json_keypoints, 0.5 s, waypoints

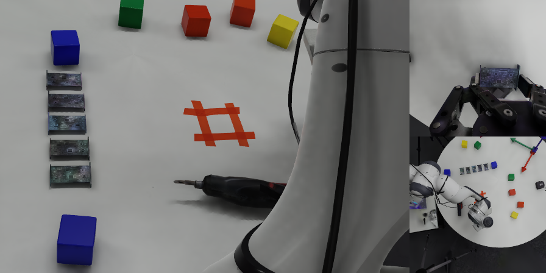R 531 -298 13, -13 14 -98, 96 -24 -16, 64. Camera -121 205 701, 65 -27 -71, -19 -96 20
{"arm": {"points": [546.5, -314.5, 131.2, 491.2, -287.9, 19.9, 571.3, -307.6, 6.8]}}

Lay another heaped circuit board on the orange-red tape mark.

{"arm": {"points": [547.2, -314.4, 139.7, 511.1, -292.5, 25.3, 553.0, -302.7, 18.4]}}
